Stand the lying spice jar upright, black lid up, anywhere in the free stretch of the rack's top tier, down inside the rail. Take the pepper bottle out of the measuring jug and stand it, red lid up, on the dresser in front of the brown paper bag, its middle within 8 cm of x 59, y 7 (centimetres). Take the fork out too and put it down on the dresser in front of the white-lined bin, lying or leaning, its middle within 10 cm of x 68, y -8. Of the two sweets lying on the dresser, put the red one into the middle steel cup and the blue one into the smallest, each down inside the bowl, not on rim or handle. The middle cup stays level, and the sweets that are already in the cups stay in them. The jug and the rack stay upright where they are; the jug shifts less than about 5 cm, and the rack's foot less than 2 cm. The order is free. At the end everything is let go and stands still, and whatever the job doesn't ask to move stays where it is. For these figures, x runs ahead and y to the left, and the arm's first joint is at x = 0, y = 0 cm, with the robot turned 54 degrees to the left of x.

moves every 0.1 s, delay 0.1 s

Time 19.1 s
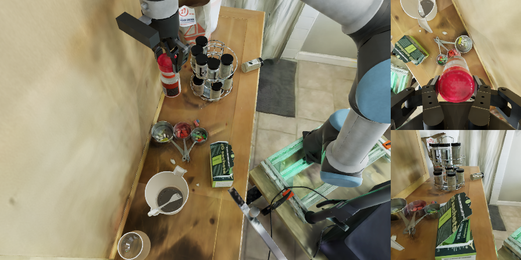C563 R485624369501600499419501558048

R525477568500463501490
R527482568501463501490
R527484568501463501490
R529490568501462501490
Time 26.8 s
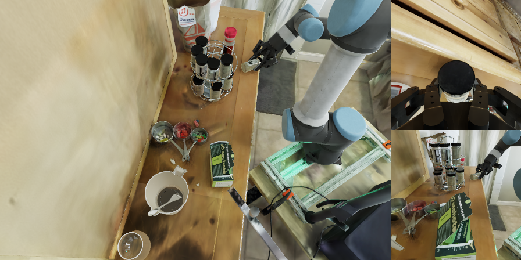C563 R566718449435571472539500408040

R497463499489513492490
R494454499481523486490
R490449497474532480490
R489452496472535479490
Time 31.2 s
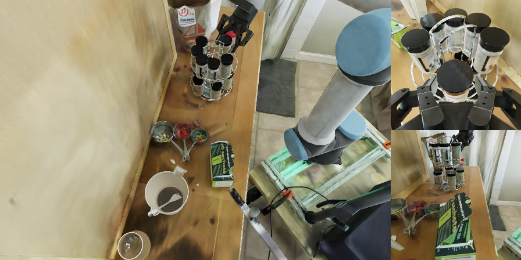C563 R528674431451571449429500570061

hold
hold
hold
R502489503
R505479507
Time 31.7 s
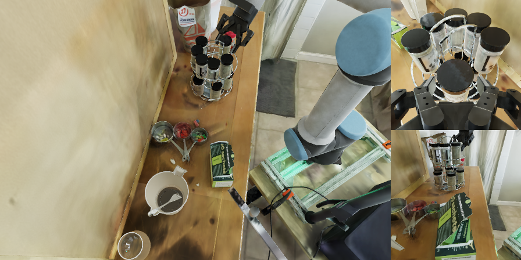C563 R528673431450571449429500570064

R508464507501500499500
R508457506502500498500
R500452488505499497500
R492452472506499495500
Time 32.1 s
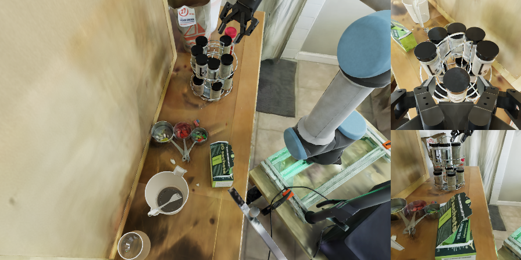C563 R530661432452572450429501570064

R482461451509498493493
R477470443510498492493
R473490436512498491488
R473503435512498490495
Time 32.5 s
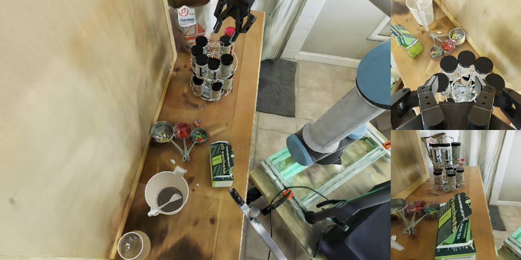C563 R523648416460581457427500568056

R474524438513498489490
R475535442513497489495
R478551450513497489490
R480558456513497489500
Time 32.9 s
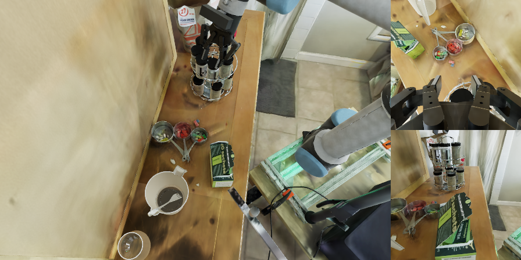C563 R512657394473592470425499566046

R484568464513498490500
R486571469512498490500
R489575477510498491500
R490576481509498491500
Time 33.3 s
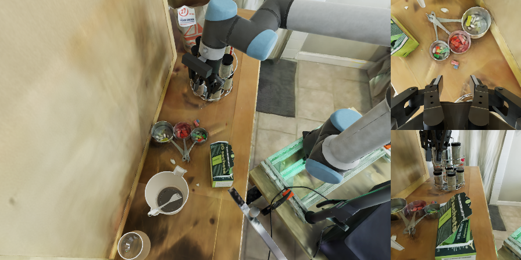C563 R506681381487598485423499564042

R492569487506499495500
R494561490504500497500
R496542495
R497530497
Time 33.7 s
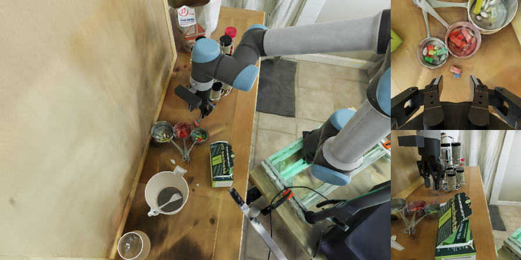C563 R503704377493599492422499563042

R499514499
R500507499
R501502499
R501502499
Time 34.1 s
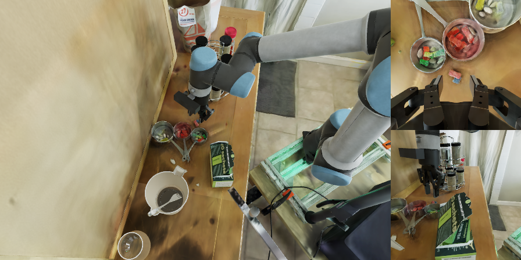C563 R502710377493599492422500563042

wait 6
R501507500500503500494
R502514500500507500494
R502521500500507500494
R501522500500504500500
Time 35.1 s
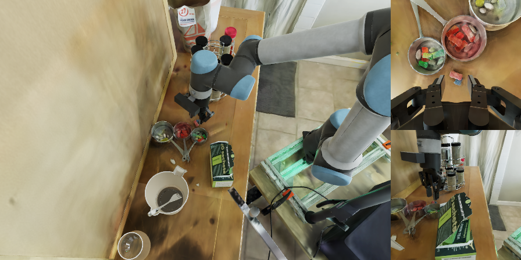C563 R503713376493599493425500567036

R500518500
R500513501
R500506501
R500503500
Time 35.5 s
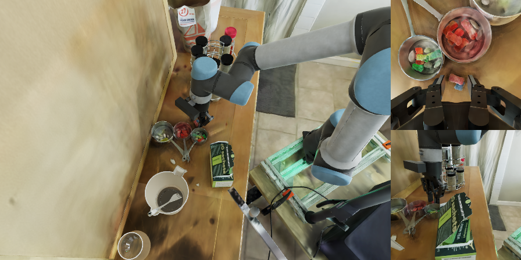C563 R503719376493599493427500568035

R500500500500500500465
R500500500500500500465
R500500501500500500466
R500500501500500500478
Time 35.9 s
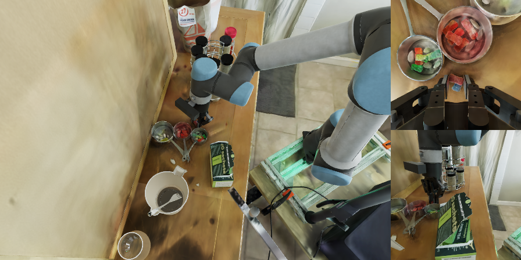C563 R503719376493599493427500568023

R500488501500500500477
R500476501500500500477
R500471501
R499473501
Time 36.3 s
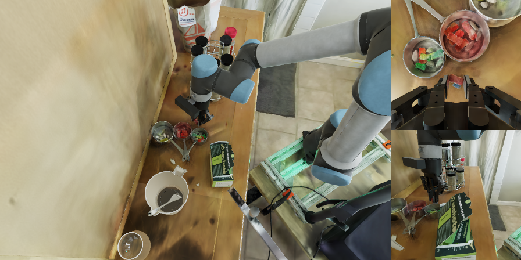C563 R503715376493599492427500568023

R499483501
R499491501
R499497501
R499497501
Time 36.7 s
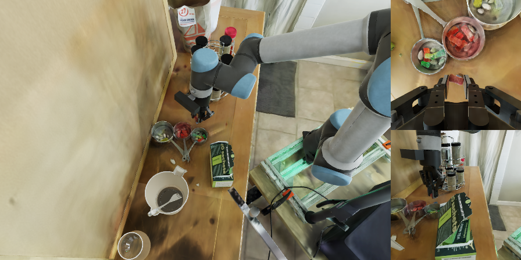C563 R503710376493599492427500568023

R499497501
R499497501
R499498501
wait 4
R491495494499500499490
R482490488499500498490
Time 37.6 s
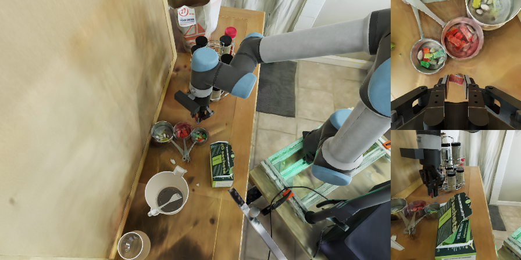C563 R502709376493599493427500568023

R472491477499500495490
R468497471499500493490
R475512474499500493490
R485523482499500496490
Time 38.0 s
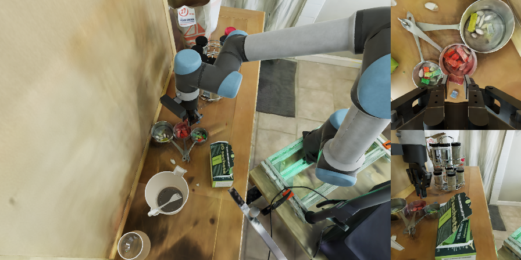C563 R493706369499600491427505568023

R496526492
R498521496
R501512498500500499514
R501507498500500499508
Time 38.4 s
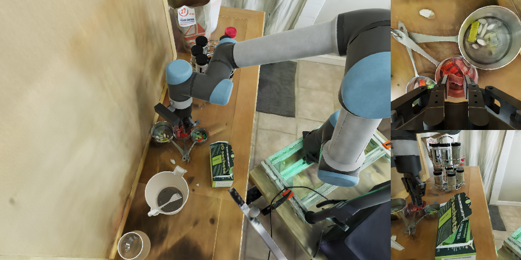C563 R490713366501600491427507568023

R502504498500500499508
R501504499
R501503499
R501502499
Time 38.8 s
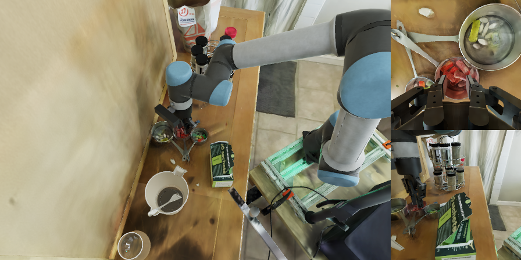C563 R490714366501600491427507568031

hold
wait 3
R500492500500501500500
R500484500500502500500
R505477505501515500500
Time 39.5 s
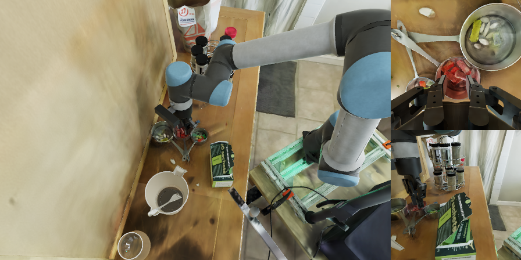C563 R490713366502600491428508569031

R509476511502527499500
R514482517503539499500
R517489519504541499500
R519498521505544499500
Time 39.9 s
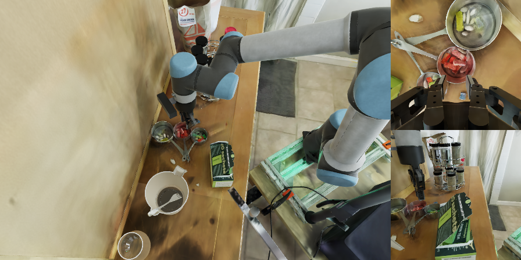C563 R494707370500600493456507589031

R518502521505544499500
R517506520504539499500
R516507518503533500500
R512506514502522500500
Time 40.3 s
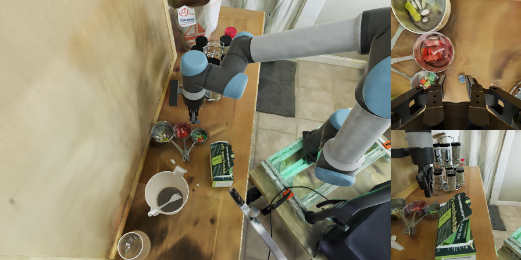C563 R501708376500600498507501600031

R509505511501515500500
R504501506500506500500
R502499503
R500498501
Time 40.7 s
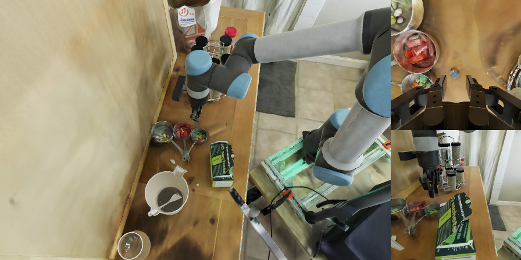C563 R504711379501600499524500597031

R500498501
R500498501
hold
hold
hold
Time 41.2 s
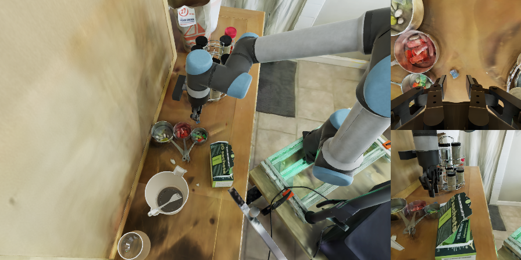C563 R504710380500600500524500597031

hold
R500502500500492500500
R501503499500485500500
R501506498500473500495
R501508498500468500495
R500512498500470500494
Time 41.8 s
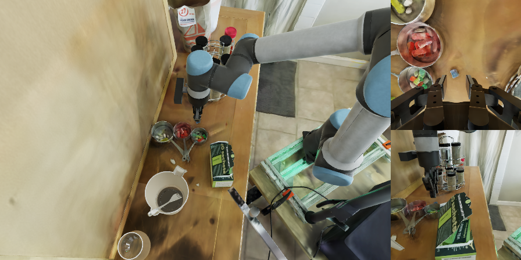C563 R504711379500600500502500600028

R500514498500477500500
R500517498500488500500
R500519498500494500500
R500517498
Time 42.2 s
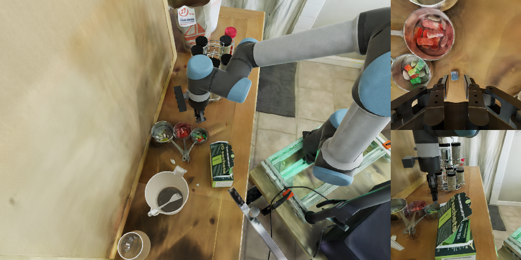C563 R504716379500600500476500597024

R500514498
R500508498
R500505498
R500502498
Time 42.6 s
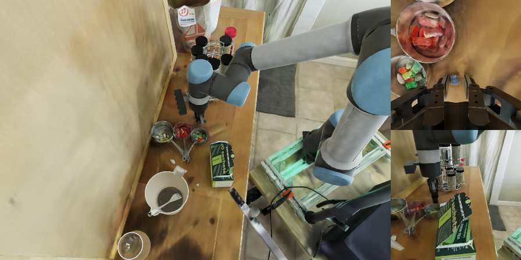C563 R504719379499600500475500597024

R500502499
hold
hold
hold
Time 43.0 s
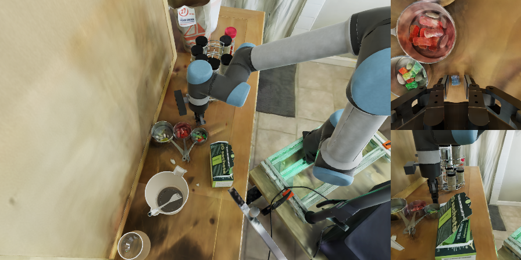C563 R504720379500600500475500597024

hold
R500500500500500500476
R500500500500501500476
R500500500500501500477
R500500500500500500487
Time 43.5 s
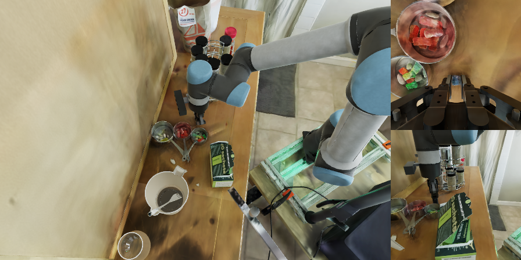C563 R504720379500600500476500597013

R500488500500500500487
R500476500500500500487
R500471500
R499473500
